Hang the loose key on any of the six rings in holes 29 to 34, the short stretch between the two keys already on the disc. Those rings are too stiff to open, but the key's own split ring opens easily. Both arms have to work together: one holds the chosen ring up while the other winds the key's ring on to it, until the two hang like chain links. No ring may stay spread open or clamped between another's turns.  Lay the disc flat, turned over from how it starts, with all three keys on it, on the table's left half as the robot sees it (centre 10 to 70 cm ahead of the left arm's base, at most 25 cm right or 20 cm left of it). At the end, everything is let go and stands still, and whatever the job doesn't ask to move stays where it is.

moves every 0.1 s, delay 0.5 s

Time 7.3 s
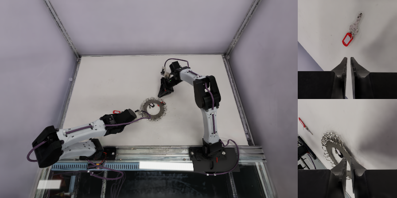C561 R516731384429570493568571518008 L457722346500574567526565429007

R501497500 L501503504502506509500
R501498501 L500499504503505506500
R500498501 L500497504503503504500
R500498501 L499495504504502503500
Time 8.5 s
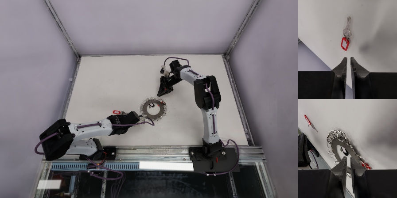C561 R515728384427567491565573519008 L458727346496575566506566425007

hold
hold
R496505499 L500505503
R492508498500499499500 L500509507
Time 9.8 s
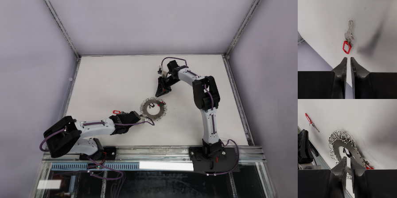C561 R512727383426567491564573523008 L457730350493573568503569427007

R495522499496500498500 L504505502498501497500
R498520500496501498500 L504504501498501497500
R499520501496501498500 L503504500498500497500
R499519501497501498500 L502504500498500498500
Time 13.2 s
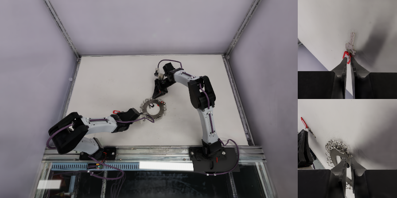C561 R507733383427568489564573523008 L457734354495573568505568427007

R501502498
R501502499
R501501499
hold
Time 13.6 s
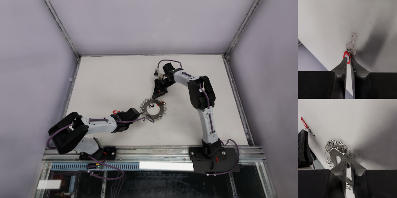C561 R507734383427568489564573523008 L457734354495573568505568427007

hold
hold
hold
hold
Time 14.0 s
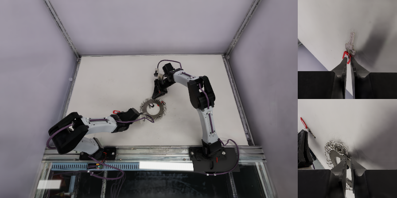C561 R507734383427568489564573523008 L457734354495573568505568427007

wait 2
R500501499 L500501501
R499501499 L500503502
R498502498 L500503502
R497503498 L501503502
R497502499 L501502501
R497502499
R498502499
R498502499
R498502499
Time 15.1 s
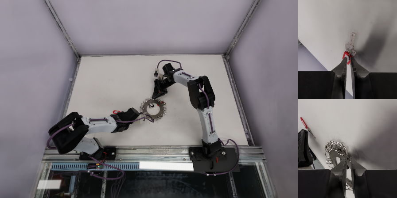C561 R507734383427567489564573523008 L457734354495573568506568427007

R498502499
R498502499
hold
R500499502
R501498502
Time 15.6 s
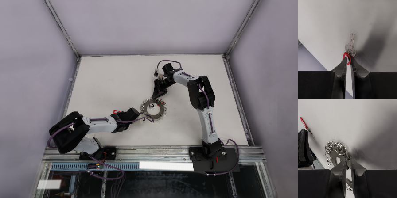C561 R507734383427567489564573523008 L457735354495573568505568427007

R501498502
R501498502
R501499502
R501499501
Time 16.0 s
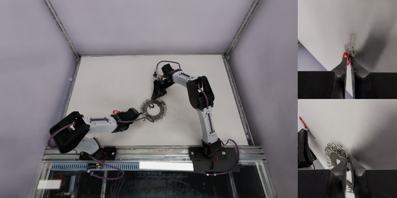C561 R506735382427568488564573522008 L457735354495573568505568427007

hold
hold
hold
hold
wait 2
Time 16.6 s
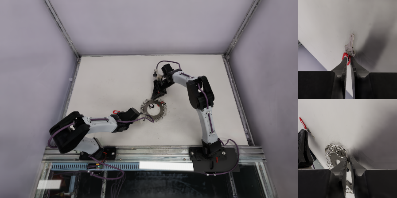C561 R506735382427568488564573523008 L457735354495573568505568427007

R501497499 L500500500500500500493
R501497499 L500500500500500500493
R501497499
R501497499
R501497499
R500497499
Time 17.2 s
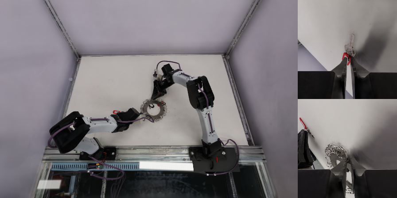C561 R505735382427568488564573523008 L457735354495573568505568427005

R500497499
R501497499
R501497500
R501497500
R500497499
R500497499
R500497500
R500497500
R500497500
R499497501
R499497501
R499497501
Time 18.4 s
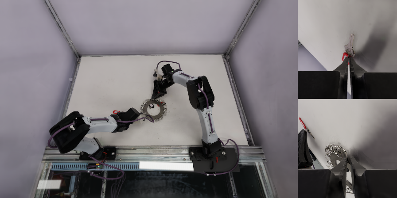C561 R506735382428568488565573522008 L457735354495573568505568427003

R498497501
R498497501
R498497501
R498497501 L500497500
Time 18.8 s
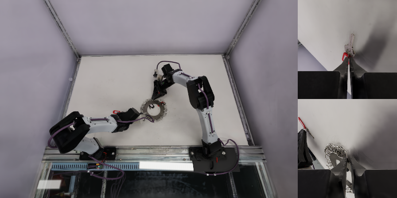C561 R506735382428568488565572522008 L457735354495573568505568427003

R498496501 L500495500
R498496501 L500492500
R498497501 L500489500
R499497501 L500486500
R499498501 L501485501
L503486503
L504487504
L504489503
L504490503
L505489504
L505489504
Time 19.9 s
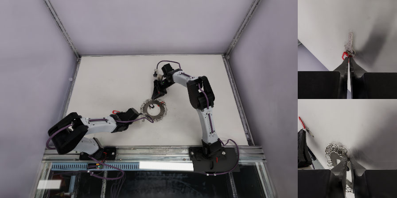C561 R506735382428568488565572523008 L456734354494574567504567426002

L505490504
L503494502
hold
hold
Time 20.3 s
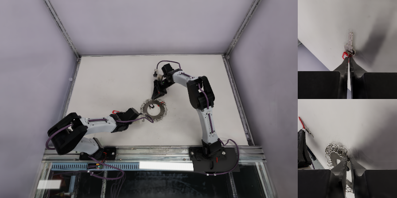C561 R506735382428568488565572523008 L456734353494575566503567426002

hold
hold
hold
hold
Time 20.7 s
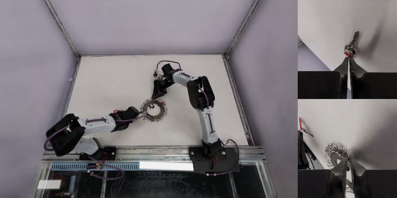C561 R506735382428568488565573523008 L457731355495573568505568427002

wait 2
R500500500500500500493 L499493500
R500501500500500500493 L498486500
L496478500
L496473501
L495475500
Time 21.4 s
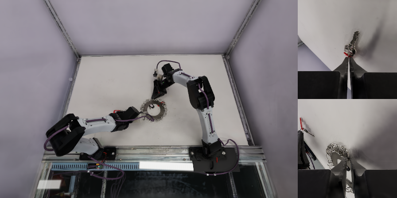C561 R506734382427568488565573523008 L457731354495574568505568427002

L494485499
L494490497497501503498
L494493497497501503498
L495491498498501502498
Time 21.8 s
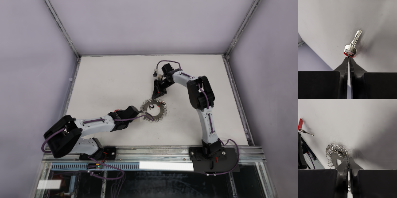C561 R506734382427568488564573523002 L457727355496573568506568427002

L496488500
L497488500
L497489500
L498490500
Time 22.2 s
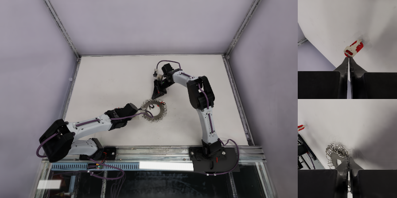C561 R506734382427568488564573523002 L456722355495573568507568427002

L498493500
L499496500
L499498500
hold
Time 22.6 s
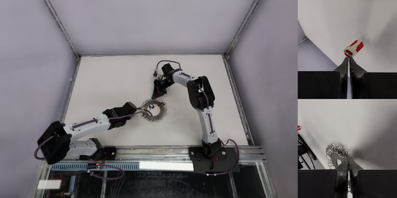C561 R506734382427568488564573523002 L455719355495573568506568427002

L500498500
L500498500
L500498501
L500498501
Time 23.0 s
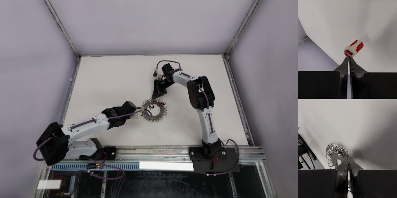C561 R506734382427568488564573523002 L455717354495573568506568427002

hold
hold
hold
hold
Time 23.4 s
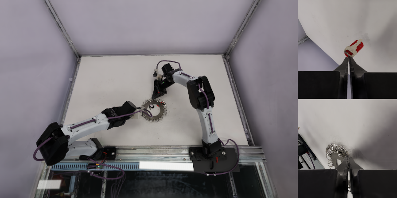C561 R506734382427568488564573523002 L455717354495574567505568427002

R500490499507503499499 L496489502
R501479497515506498499 L492478503
R502470495522508497499 L489468507501500498498
R500461496527510497499 L488465509501501497498
